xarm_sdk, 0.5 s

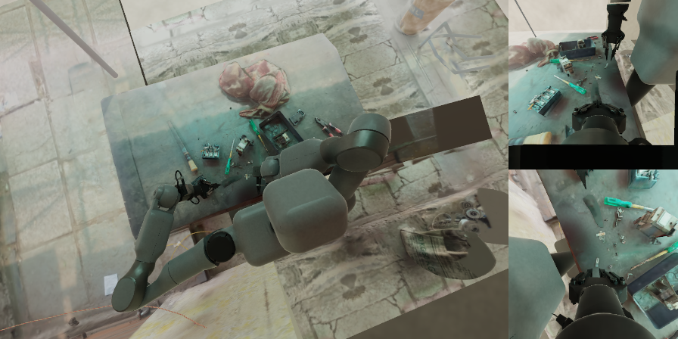R 184 -54 41, 0 0 -100, 93 -37 0, 23. L 248 185 34, 0 -71 -71, -100 0 0, 0. Camera 73 56 1145, 17 -5 -98, -36 -93 -1
right.set_servo_cartesian([184.3, -53.8, 41.1, -179.9, 0.0, 68.2])
right.set_gripper_position(216)
left.set_servo_cartesian([248.0, 184.5, 33.7, -179.9, -45.0, -89.8])
left.set_gripper_position(0)

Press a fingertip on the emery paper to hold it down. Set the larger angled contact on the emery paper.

right.set_servo_cartesian([190.4, -51.6, 23.4, -179.9, -4.1, 62.2])
right.set_gripper_position(213)
left.set_servo_cartesian([249.0, 170.4, 20.5, -179.9, -45.1, -90.4])
